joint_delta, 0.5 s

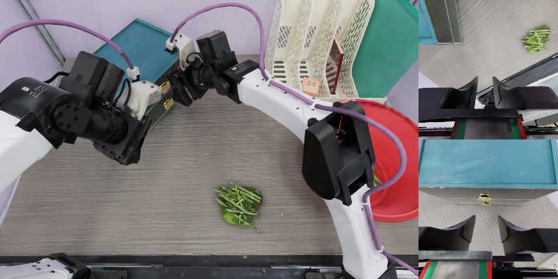R joints 35 133 115 -16 -20 -12, 485 96 140, 43 73 -53, 85 -53 -3, 59. L joints -25 78 77 -65 3 7, 253 185 206, 34 -22 -91, -54 -84 0, 34. Camera -7 4 707, 50 2 -86, 1 -100 -2

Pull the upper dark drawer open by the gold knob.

R514515531497526507501 L500503500500500500499
